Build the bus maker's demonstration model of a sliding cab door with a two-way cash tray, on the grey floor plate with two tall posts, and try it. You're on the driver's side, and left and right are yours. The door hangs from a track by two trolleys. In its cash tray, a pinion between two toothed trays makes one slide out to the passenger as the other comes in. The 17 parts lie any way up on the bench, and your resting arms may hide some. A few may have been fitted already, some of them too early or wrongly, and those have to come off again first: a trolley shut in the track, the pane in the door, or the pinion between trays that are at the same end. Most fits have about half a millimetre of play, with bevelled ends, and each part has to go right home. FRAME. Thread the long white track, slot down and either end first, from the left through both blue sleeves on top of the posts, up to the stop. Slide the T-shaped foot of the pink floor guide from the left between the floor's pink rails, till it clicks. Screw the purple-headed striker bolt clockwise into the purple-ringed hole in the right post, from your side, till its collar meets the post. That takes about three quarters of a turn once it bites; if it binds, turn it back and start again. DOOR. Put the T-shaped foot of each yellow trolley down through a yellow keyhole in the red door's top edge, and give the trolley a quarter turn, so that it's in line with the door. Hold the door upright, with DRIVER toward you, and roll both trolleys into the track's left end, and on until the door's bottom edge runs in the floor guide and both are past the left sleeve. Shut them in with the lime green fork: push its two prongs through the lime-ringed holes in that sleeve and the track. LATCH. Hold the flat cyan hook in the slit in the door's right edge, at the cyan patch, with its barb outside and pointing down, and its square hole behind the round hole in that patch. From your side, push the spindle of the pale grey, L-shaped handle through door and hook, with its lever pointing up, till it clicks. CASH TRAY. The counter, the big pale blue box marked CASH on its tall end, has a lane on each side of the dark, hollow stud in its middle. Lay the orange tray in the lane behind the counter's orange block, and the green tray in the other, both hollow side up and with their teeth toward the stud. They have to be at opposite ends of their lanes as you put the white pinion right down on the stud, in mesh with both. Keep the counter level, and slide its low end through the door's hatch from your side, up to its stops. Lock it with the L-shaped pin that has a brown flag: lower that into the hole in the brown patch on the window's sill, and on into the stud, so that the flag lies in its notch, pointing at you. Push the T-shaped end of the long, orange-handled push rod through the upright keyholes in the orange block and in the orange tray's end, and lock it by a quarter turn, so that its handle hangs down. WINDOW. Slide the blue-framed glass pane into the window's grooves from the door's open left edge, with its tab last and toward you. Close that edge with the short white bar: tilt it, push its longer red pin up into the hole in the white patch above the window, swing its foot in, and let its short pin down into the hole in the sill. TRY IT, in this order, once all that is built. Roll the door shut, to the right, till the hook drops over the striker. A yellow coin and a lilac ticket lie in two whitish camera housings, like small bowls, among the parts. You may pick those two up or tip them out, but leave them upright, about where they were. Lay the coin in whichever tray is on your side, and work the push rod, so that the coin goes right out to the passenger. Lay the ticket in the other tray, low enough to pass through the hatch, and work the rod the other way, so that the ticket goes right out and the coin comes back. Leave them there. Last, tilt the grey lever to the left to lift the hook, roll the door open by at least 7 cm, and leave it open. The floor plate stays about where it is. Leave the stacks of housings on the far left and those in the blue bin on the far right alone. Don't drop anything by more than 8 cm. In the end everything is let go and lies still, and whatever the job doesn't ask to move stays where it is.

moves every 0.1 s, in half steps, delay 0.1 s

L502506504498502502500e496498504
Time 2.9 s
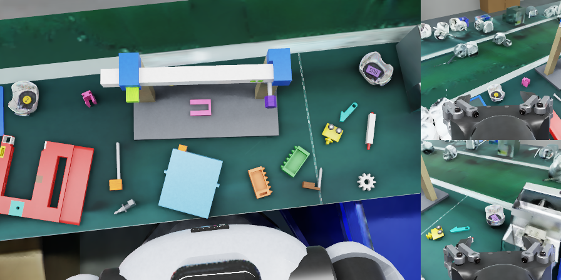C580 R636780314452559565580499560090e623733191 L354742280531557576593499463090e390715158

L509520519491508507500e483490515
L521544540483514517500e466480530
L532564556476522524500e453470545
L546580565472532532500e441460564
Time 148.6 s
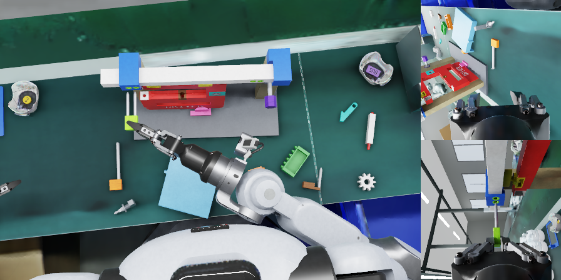C580 R458741302411500546500600499011e601767224 L392774273566556549439579492056e374651216

R505498512
R503500512
R503504512
R503506512
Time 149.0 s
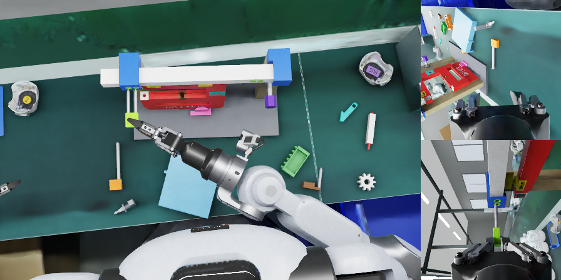C580 R458740303411499546499600499011e600767225 L392774273566556549439579492056e374651216

R501506512
R501504514
R501504514
R501504514
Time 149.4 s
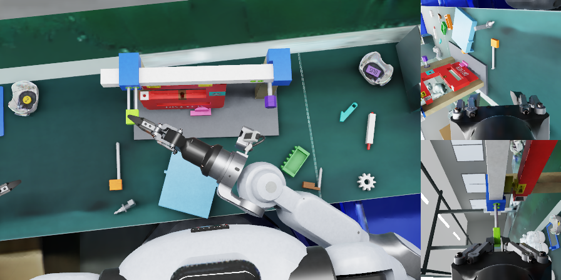C580 R458741305411500546499600499011e600767226 L392774273566556549439579492056e374651216

R501502514
R501502514
R501502512
R501502512
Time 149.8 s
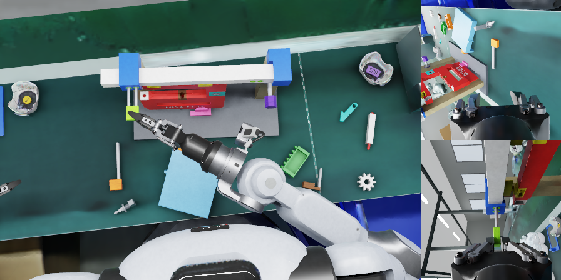C580 R458741307411500546499600499012e600767228 L392774273566556549439579492056e374651216

R501502514
R501502514
R501502514
R501502514
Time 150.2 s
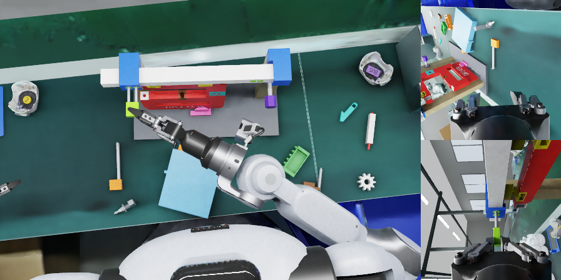C580 R458741309411500546499600499012e599768229 L392774273566556549439579492056e374651216

R501500514
R501500512
R501502512
R501502514
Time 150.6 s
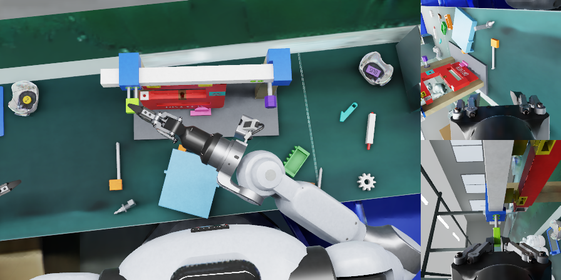C580 R458741311411500546500600499012e598768230 L392774273566556549439579492056e374651216

R501500514
R501500514
R501502514
R501502514
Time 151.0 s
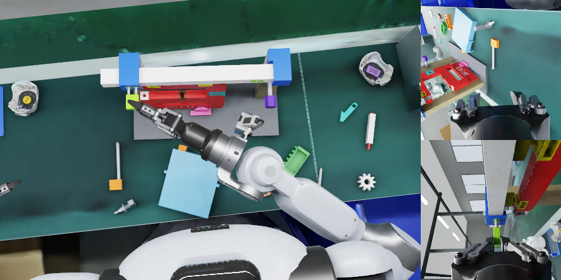C580 R458741313411500546500600499012e598768232 L392774273566556549439579492056e374651216

R501500512
R501500512
R501500514
R501500514
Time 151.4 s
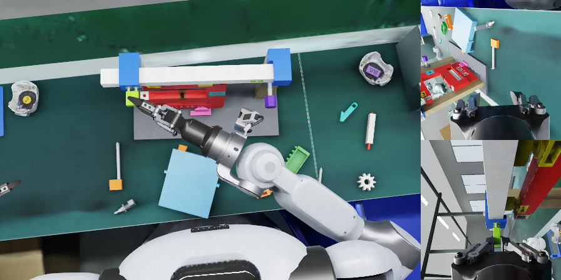C580 R458741315411500546500600499012e597769233 L392774273566556549439579492056e374651216

R501500514
R501500512
R501500512
R501500512
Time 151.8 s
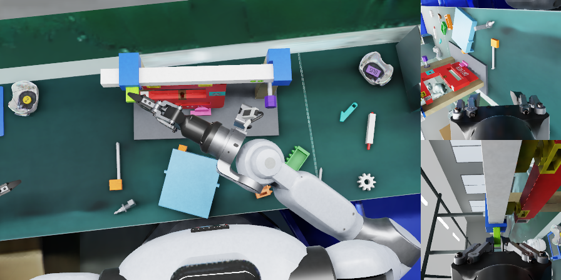C580 R458741316411500546500600499012e597769234 L392774273566556549439579492056e374651216

R500500500
hold
hold
hold
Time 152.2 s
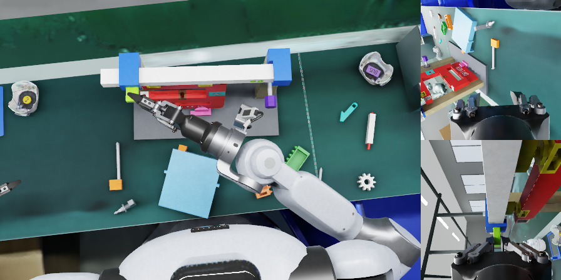C580 R458741316411500546500600499012e597769234 L392774273566556549439579492056e374651216

hold
R500500502500498500515
R500500502500498500515
R502500502500500500512
R502504502
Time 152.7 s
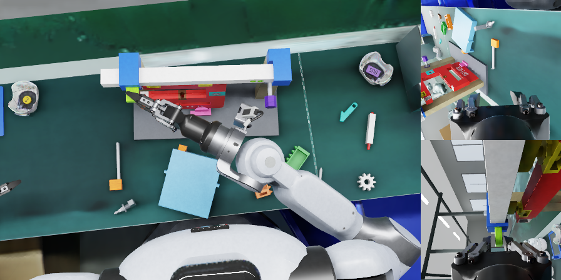C580 R458741317411500546499600499024e597769234 L392774273566556549439579492056e374651216

hold
hold
hold
R513502493 L508502505494492502470
R527502486 L516504507490484503470
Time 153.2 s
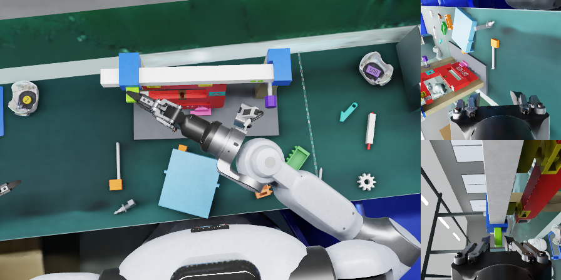C580 R459741317411500546500600499024e599767233 L392775274565558550438578490048e375649216

R545494481498498494500 L530502508484476501479
R557490482499498488500 L535504508480470501494
R571478489500498476508 L543504509478468502500
R577478493496498466508 L547504509478464502500
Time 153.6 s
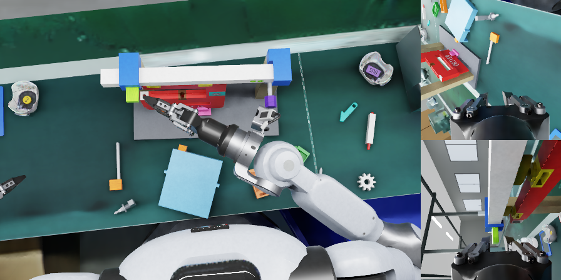C580 R470743314411511545510599495027e609760233 L396776276551567554440573467027e380641218

R592472500499498460506 L553504512476462502500
R604480503499498454500 L557506514474460504500
R612502510499500454500 L559502516476462502500
R612518510501504458500e566408497 L559502512478464502500
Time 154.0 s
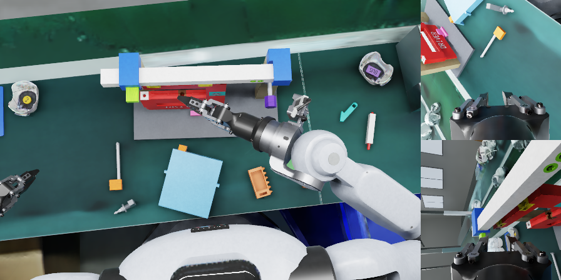C580 R490741314419540543541591492032e625743237 L404778279532578553453562437027e387632220

R612540510499506460500e558410474 L553504512478466502500
R608548505497506464500 L555502514478468502500
R608554507496510466500 L553504514480468503500
R608558507496510466500 L555504510480468503500
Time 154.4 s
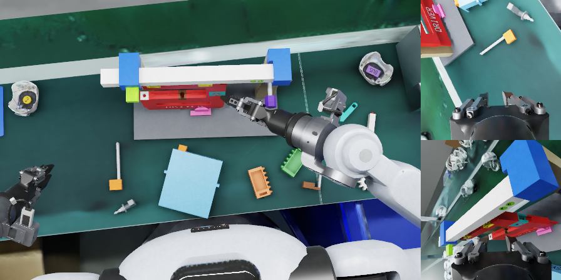C580 R513751316435561546563577487032e635726233 L411780282515587546471549418027e391628221

R602558503494510468500 L558506504480470505500
R602556505494512468500 L562504506480472505500
R596552507496514472500 L564504502482476503500
R590548506496514474500 L562502502484478505500
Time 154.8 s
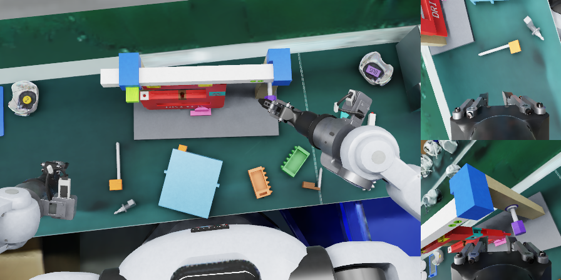C580 R534762317455575548578560480032e639716226 L420781282501594534490534407027e389631225

R550528503497508486500e501496486 L542502501490488501500e497512548
R514508501e502494498 L526498504e523482542
Re502496500 Le532474532
Re500500500 Le526480528
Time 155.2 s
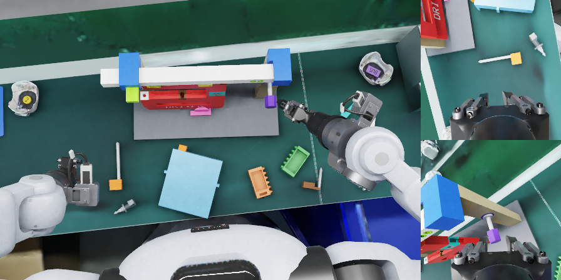C580 R540766318461579548581554476032e639716223 L425781282499595530495530405027e389632231

hold
hold
hold
hold
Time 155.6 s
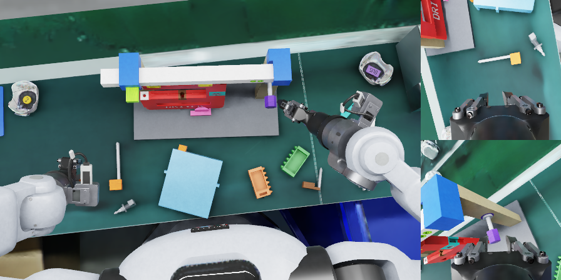C580 R540766318461579548581554476032e639716223 L425782282499595530495530405027e391631233

hold
hold
hold
hold
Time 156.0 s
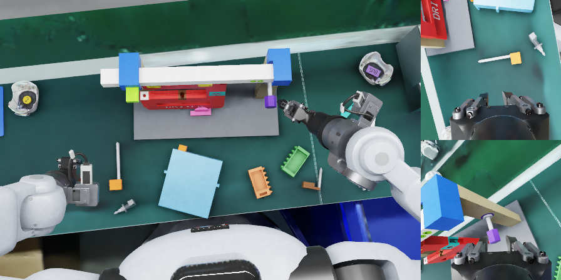C580 R540766318461579548581554476032e639716223 L425781282499595530495530405027e391631236

hold
L506510500494494502500
L512518501488488505500
L524530502481482507500e510528591
L532538498477478506500e526532614
L539546487477476510500
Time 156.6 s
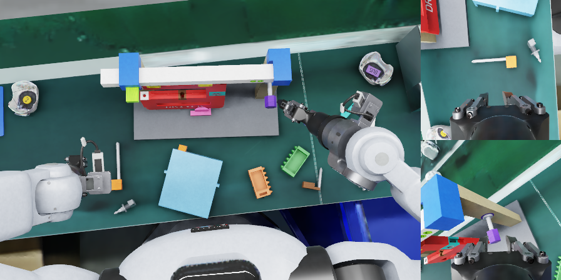C580 R540766318461579548581554476032e639716223 L428786281493598519506519402027e392635246

L544548475479474513500
L558546450479472511500e585538634
L558540438479472511500e600534623
L567534430479472511500
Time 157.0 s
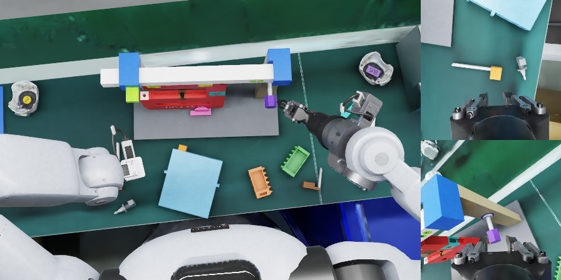C580 R540766318461579548580554476032e639716223 L439796270481598498530503405027e406645273

L575532433479472511500
L562542468487478511500e620542585
L545552509497484514500e625542573
L520542523501490514500
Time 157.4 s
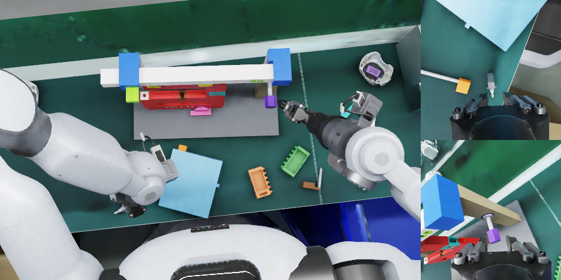C580 R540766318461579548580554476032e639716223 L450802261476596484545497411027e423653289

L517528515501494508500
L507512509
L504504504
hold
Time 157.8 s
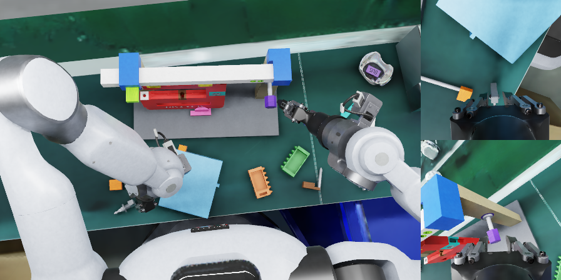C580 R540766318461579548580554476032e639715224 L452807264471594484549500413027e433658294

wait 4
R508508501498504494500
R514514501497510488500
R524522500495514482500
R528528498494516477500
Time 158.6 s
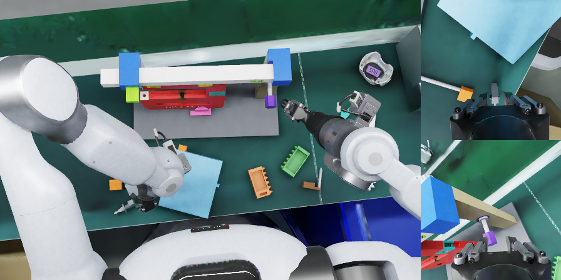C580 R543768318470582550582548469032e640713230 L453807264471594484549500413027e434658294

R538534497492518473500e482560557
R536536500492520473500
R538544503494522474500
R554556506492524471500e471556548
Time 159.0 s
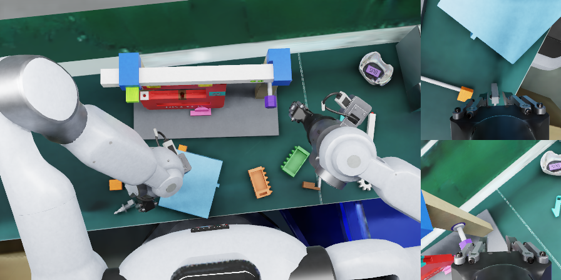C580 R553776319496587548584529455032e637720240 L453807264471594484549500413027e434658294

R564568500490524473500e483522537
R574570505492522473500
R576576501492520475500
R580574502494520477500
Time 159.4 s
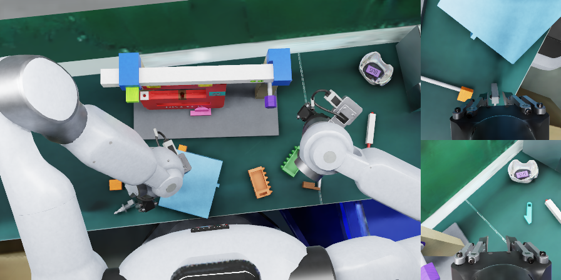C580 R566790319518589543580512441032e634725246 L453807264471594484549500413027e434658294

R584574502493516479500
R582572502493512483500e506482502
R570562501495508490500e512474497
R560548500498506494500
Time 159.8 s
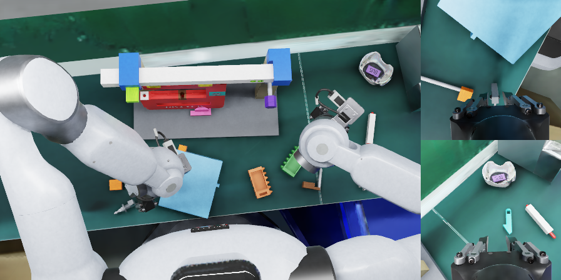C580 R580803320531587538575502434032e635722247 L453807264471594484549500413027e434658294

R542532501
R530522498
R516510499
R510504497
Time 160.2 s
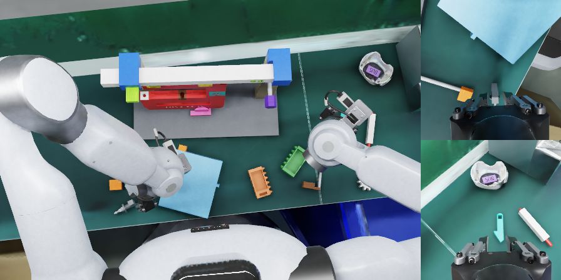C580 R585808320532587538574502433032e636720246 L453807264471594484549500413027e434658294

R506502498
R506502498
R506502498
R506502498
R504502500
hold
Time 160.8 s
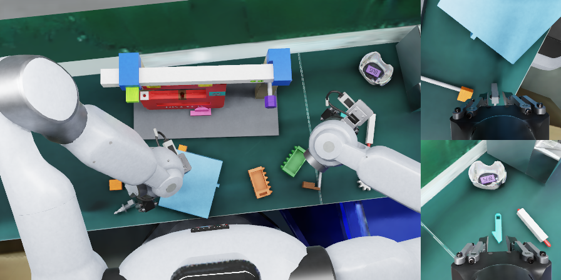C580 R586808320533587537574501433032e636719246 L453807264471594484549500413027e434658294

hold
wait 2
R504516504 L496516500
R507528509 L492530497
R510530507500500498500 L490530495
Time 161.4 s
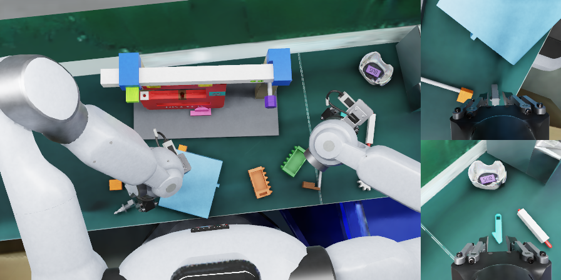C580 R587811321533587537574501433032e636720246 L452810264471594484549500413027e433661295

R510524507 L492524495e481530507
R506520504 L494520498e480526505
R506514506 L496516496
R504512504 L498512500
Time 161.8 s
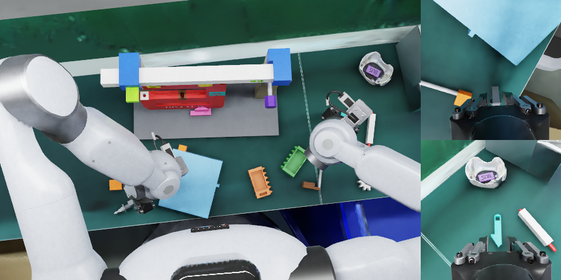C580 R588815322533587537574500433032e635722246 L451814263471594484549500413027e431666297

R504512504 L496512500
R504512504 L496512500
R504510504 L496510498
R502508504e499496512 L496508500
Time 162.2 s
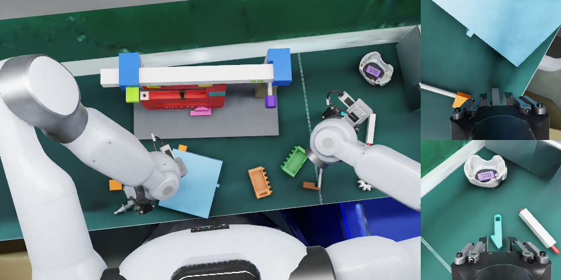C580 R589816323533587537574500433032e635722246 L450816263471594484549500413027e431668297

R502506504e499494512 L496506500
R504500504 L498504500
R504498502
R500500502500500500467 L500500502500500498474e488502497
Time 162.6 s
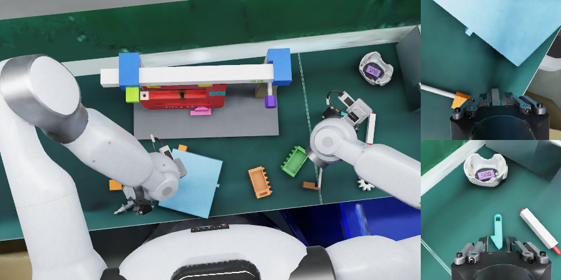C580 R589818323533587537574500433032e635722247 L450817262471594484549500413027e431669297

R500500502500500500467 L500500502500500498474e488502497
R500498502500500500478 L500500498498500500484
R500498500500500500480 L500500498498500500488
R500500500500500500480 L502500502500500500488
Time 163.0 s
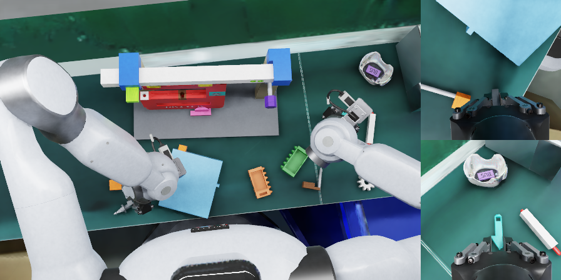C580 R589818323533587537574500433020e635722247 L449817263471594484549500413013e430669297

R500500500500500500480 L502500502500500500488
hold
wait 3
R500484500 L500484500
R500468500 L502468500
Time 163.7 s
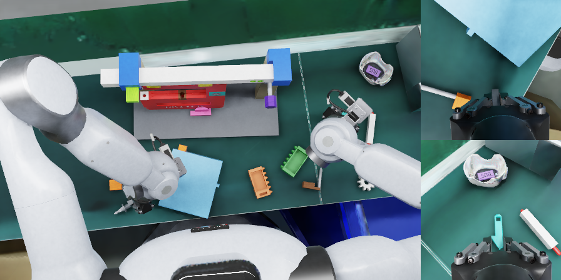C580 R589817323533587537574500433020e635721247 L450817263471594483549500413013e430668297

R496446498509492493490 L522452508499510492490
R495434490517486485490 L539446515495518484490
R488442471524476478490 L566452527492530473490
R487452461526468470490 L584460534490538467490e500448478
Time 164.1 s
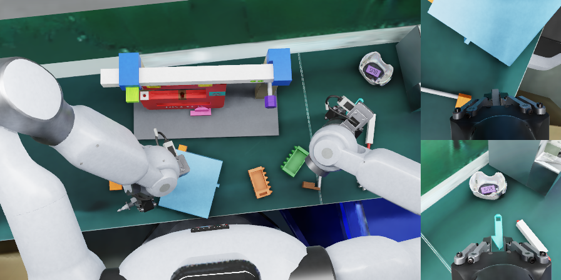C580 R590804323539577551580499440020e637717245 L457807265480596482537490407013e427659293

R484462449526466468490 L590464538488542467490e519450483
R485464451528466468490 L585466544488544469490
R489470451526468470490 L579466544486542471490
R491472451524470470490 L575464541486540471490e532468494
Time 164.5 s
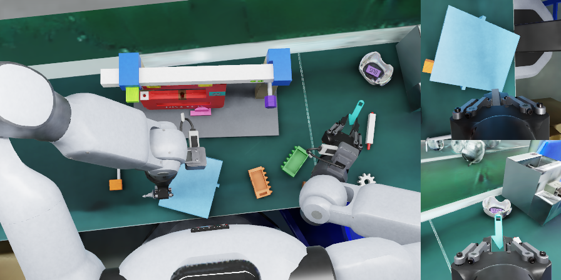C580 R588794316539552576591490460020e638717240 L475800270496596474502474404013e428652290

R491472457522472471490e502512442 L565466541488538475490e540472497
R493476461520476471490 L551468540487538481490
R492470465524474470490 L553466540489542481490
R488464465526472468490 L555462544493548479490
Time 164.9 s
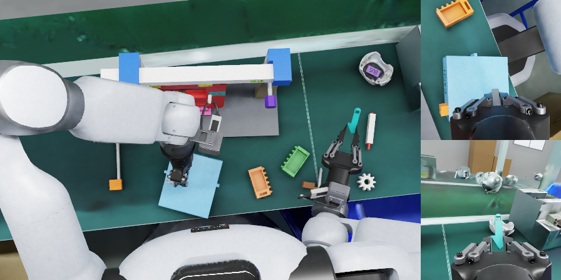C580 R585787310532531589594478474020e639718231 L486794275502593464474466410013e433650290

R480460469527470464490 L553462544499552480490e491522509
R472454474527468464490 L549466545505552480490e477532512
R457446483525468462490 L552468538508550478490
R444438492525468460490 L544470537511552481490
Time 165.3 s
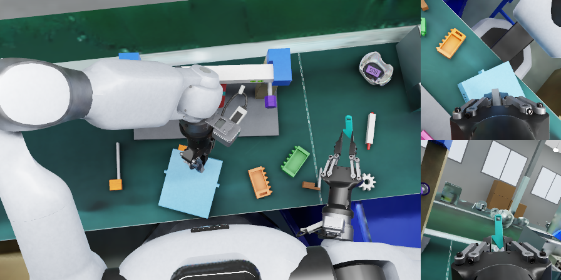C580 R577774304512503599589455491020e639716223 L497786284501593464434474429013e433652291

R424436503523468461490e502492478 L531470540519552485490e492504499
R409442510519468459490e500496474 L527470544523548488490e480508499
R401456513519472459490 L525472538525546490490
R391472512519470461490 L517474541530546494490
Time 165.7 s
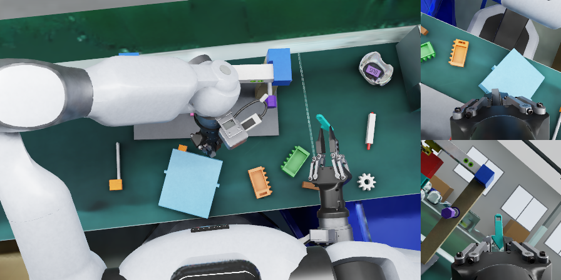C580 R558763305486488598572431502020e639717220 L502781293499598479412489454013e433651291

R387496510519470461490 L511472545536542499490e495482490
R387516508517472459490e480552477 L507472545536540500490e487490491
R393532517515474457490e477556480 L509474543536538499490
R402534527513476455490 L505476546540538501490
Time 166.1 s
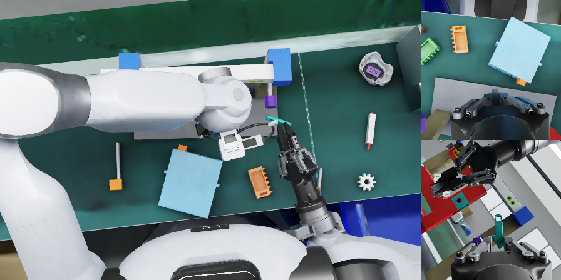C580 R533765307460485591548412506020e636724219 L504775304498600507402499480013e432648289

R424530555512482449490 L500480536534530502490e491490491
R443522576512488447490 L494488522524522502490e480508501
R468510580509494455490 L500496506510510499490
R485504575506498464490e495514520
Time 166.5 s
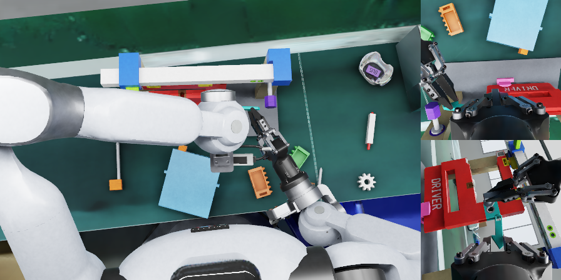C580 R522771318448495585516401504020e634730223 L504772310499597525400500495013e431646287

R492498552504498476490e494512504 Le483524511
R500494536503500486490 Le479532513
R499494516502500494490 L504500496
R500494506
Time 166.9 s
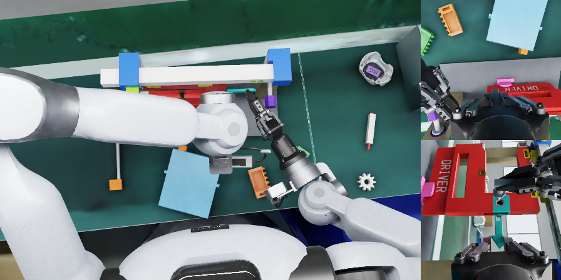C580 R520772327447502585499400501020e633732225 L504772310500597525400501496013e429649288

hold
hold
hold
hold
